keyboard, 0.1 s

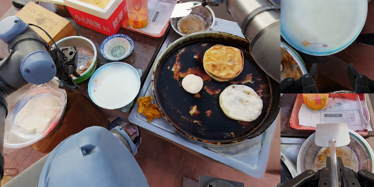R 251 573 703, -56 77 30, 40 -6 91, 12. L -325 603 331, 14 99 1, 11 -1 -99, 51. Camera 756, -9 91 40, 100 9 0

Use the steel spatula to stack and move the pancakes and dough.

R> a2 f13 w3 x12
